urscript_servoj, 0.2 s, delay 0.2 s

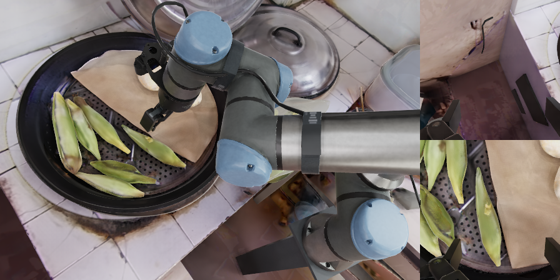R joints -32 -92 -115 -52 83 31, 410 -130 182, 21 9 -97, 43 -90 0, 87. L joints -46 -53 -111 -84 69 41, 375 527 420, 48 -3 -87, -2 -100 2, 88. Camera 71 0 756, 38 -32 -87, -37 -91 18
servoj([-0.5539, -1.6070, -2.0059, -0.9099, 1.4445, 0.5475]) # right
rq_move(1) # right
servoj([-0.8008, -0.9274, -1.9460, -1.4734, 1.2104, 0.7079]) # left
rq_move(0) # left

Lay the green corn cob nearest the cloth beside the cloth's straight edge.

servoj([-0.5374, -1.5477, -1.9630, -0.9517, 1.3785, 0.6134]) # right
